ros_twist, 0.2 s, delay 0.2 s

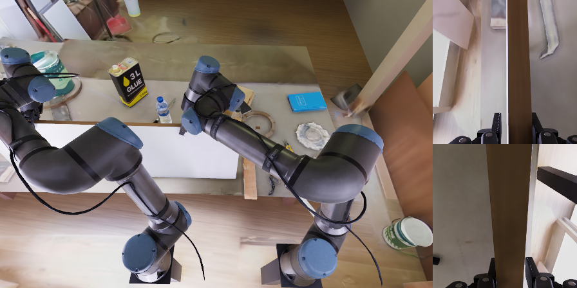R 452 191 320, -16 34 -93, -98 0 17, 31. L 454 802 328, -16 35 -92, 99 1 -17, 31. Camera -119 47 1057, 56 0 -83, 2 -100 1

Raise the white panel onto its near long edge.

right_twist: {linear: {x: -0.070, y: 0.000, z: 0.001}, angular: {x: 0.03, y: -0.23, z: 0.02}}
right_gripper: {position: 0.031}
left_twist: {linear: {x: -0.072, y: 0.000, z: -0.002}, angular: {x: 0.01, y: -0.22, z: 0.01}}
left_gripper: {position: 0.031}
